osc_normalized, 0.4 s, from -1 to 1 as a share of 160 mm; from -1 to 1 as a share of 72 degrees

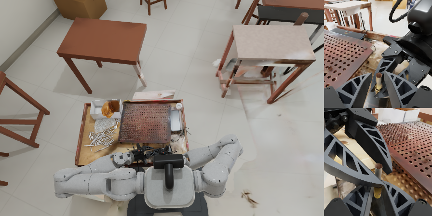R 243 92 58, 45 77 -46, 86 -51 0, 11. L 245 95 97, 36 -80 -48, -91 -41 0, 30. Camera -95 13 1379, 46 1 -89, -3 -100 -2

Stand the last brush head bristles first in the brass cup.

[0.000, -0.002, -0.003, -0.001, 0.000, -0.001, 1.00, 0.000, 0.000, 0.000, -0.001, -0.002, 0.001, 0.34]
